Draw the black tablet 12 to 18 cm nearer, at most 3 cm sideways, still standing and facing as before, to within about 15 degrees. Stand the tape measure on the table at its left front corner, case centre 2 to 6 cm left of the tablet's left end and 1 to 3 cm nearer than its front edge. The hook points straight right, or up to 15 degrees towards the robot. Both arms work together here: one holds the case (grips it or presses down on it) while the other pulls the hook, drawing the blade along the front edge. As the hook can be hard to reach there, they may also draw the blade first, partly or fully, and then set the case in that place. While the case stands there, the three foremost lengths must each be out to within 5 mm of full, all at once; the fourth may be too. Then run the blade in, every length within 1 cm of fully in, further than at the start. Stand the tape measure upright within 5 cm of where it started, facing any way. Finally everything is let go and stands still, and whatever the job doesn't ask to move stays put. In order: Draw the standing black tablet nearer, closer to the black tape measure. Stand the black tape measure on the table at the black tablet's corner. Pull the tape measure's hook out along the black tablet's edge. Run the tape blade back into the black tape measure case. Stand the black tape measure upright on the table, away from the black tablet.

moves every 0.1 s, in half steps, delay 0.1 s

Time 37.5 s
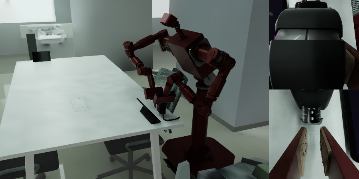C520 R545705703519582446405501467013e493623798 L552697685486587548596500529043e611674617

R506500477
R510500474
R507500481
R506500483
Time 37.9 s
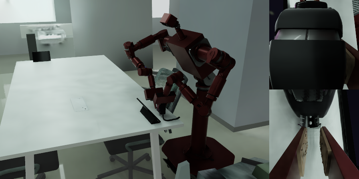C520 R545706699518582446405500468012e495624795 L551697684485587547596500529043e611674618

R510498480 Le501506515
R507498488 Le501506515
hold
R497496509
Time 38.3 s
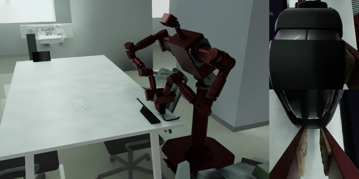C520 R546706696518582446405500468012e495624793 L551697684485587548596500529043e612675619

R494492517
R496492518
R495496513
R497492509 L500498500
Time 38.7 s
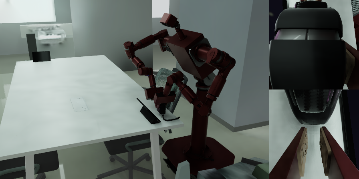C520 R546704699519582446406500467012e494623795 L551697685485587548596500529043e611675619

R497488507 L500496500
R498488506 L500494500e498504516
R498488506 L500494500e499506519
R498490506 L501496503
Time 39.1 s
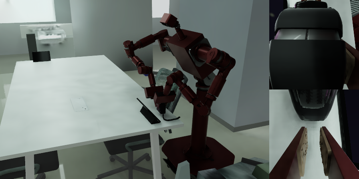C520 R545702700519582445406500467012e493621796 L552696685486587548596500529043e611675621

R498492506 L500498500
R499492504 L500496500
R499492504
R499494504 L500498500
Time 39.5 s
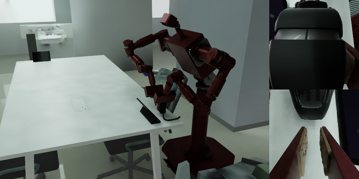C520 R545700701519582445406500467012e492620797 L552695685486587548596500529043e611675622

R499494504 L500498500
R499494504 L500496500e498504516
R499496502 Le500504517
R499496502
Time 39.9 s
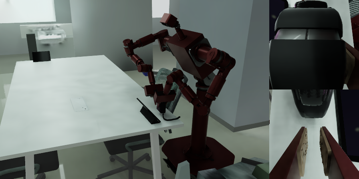C520 R545699702519582446406500467012e492619798 L551695685485587548596500529043e611676623

R499496502
R499496502 L500498500
R499496502
R499496502 L500498500
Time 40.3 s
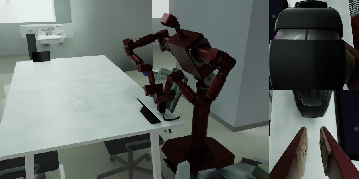C520 R544698703519582446406500467012e492618798 L552695685485587548596500529043e611676624

R499494502 Le499504515
R499496504 L500498500e500504517
R499496504
R499496502 L500498500
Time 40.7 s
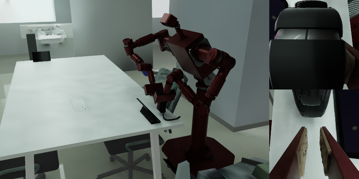C520 R544697703519582446406500467012e491618799 L552694685486587548596500529043e611676625

R499496502
hold
hold
Le498502512
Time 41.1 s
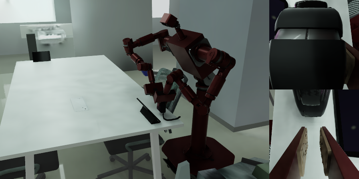C520 R544696704519582445406500467012e491617799 L552694685486587548596500529043e611676626

Le498502512
hold
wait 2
R479504516503502503500e496492511
R428510563515504512500e483464541
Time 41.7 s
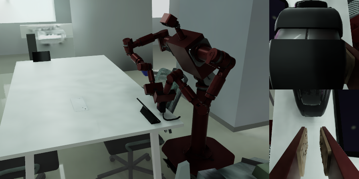C520 R542696705518582446405499468012e490614803 L552694685486587548596500529043e611677627

R369510622529506519500e471430577
R334496671537512520500e472404609
R330472704542516518500e485388633
R356450715540516513500e505388643
